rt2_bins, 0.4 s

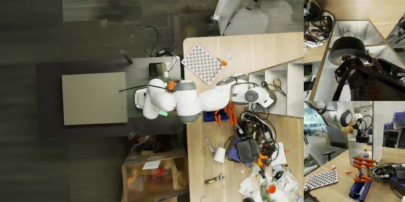R 738 40 367, 58 8 -81, 1 99 11, 31. Camera 44 -2 1996, -4 -1 -100, 100 -1 -4

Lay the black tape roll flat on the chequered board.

0 128 128 128 128 128 128 254
